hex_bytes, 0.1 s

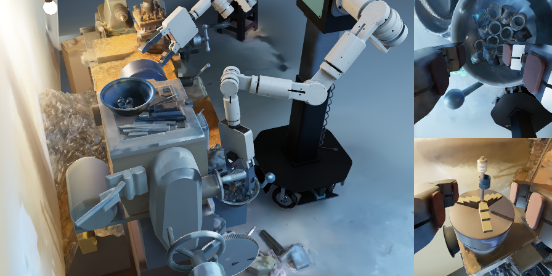R -270 1256 1921, -67 40 -62, 45 89 10, 101. L 145 1509 1382, 15 97 -17, -61 23 76, 76. Base. Head 0 35. Camera 2258, 0 67 74, 100 0 0

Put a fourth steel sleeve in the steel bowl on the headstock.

80080080080080080000A8008008008008008003EE800800800800800
